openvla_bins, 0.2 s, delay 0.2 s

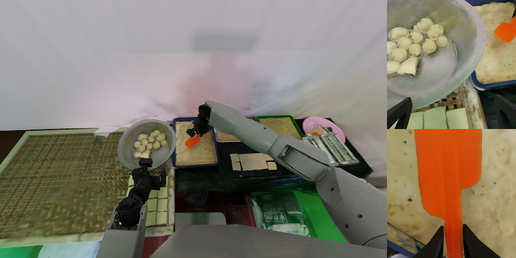R 40 34 808, -13 63 76, -67 -63 40, 21. L -177 181 594, 6 -31 95, 100 7 -4, 89. Base. Head 0 56. Camera 785, 2 -55 -83

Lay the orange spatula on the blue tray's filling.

131 131 142 129 130 129 44 128 128 128 128 128 128 253 128 128 128 128 128
